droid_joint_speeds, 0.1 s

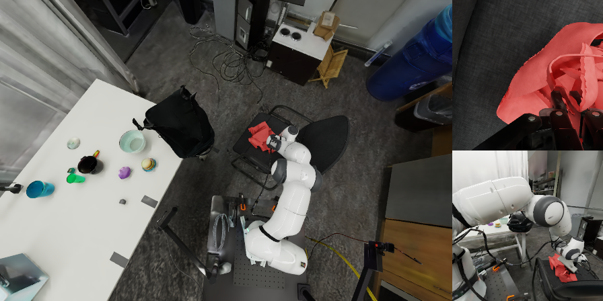R joints -15 71 0 -81 0 154 -5, 647 -169 -206, 2 0 -100, 16 99 0, 11. Camera 204 218 1089, 27 3 -96, 9 -100 0

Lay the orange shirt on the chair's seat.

[-0.01, 0.05, 0.00, 0.01, 0.00, 0.04, -0.01, 1.00]
